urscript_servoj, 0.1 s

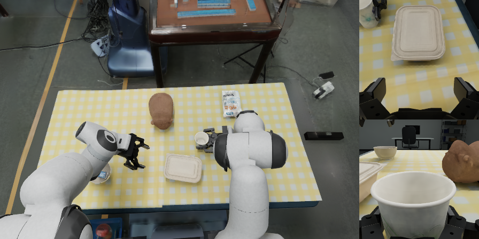R joints 1 48 -20 -115 84 83 151, 505 -168 38, 8 98 -17, 100 -8 0, 61. L joints 1 0 -5 -146 -51 125 92, 400 99 153, -14 -63 -77, -97 22 0, 85. Camera 79 -49 1147, 45 -2 -89, -7 -100 -1
servoj([0.0239, 0.8442, -0.3572, -2.0135, 1.4715, 1.4433, 2.6394]) # right
rq_move(71) # right
servoj([0.0206, -0.0085, -0.0912, -2.5417, -0.8894, 2.1792, 1.5987]) # left
rq_move(1) # left

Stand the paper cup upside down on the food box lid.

servoj([0.0244, 0.8194, -0.3509, -2.0412, 1.4746, 1.4645, 2.6382]) # right
rq_move(70) # right
servoj([0.0206, -0.0085, -0.0912, -2.5417, -0.8912, 2.1792, 1.5987]) # left
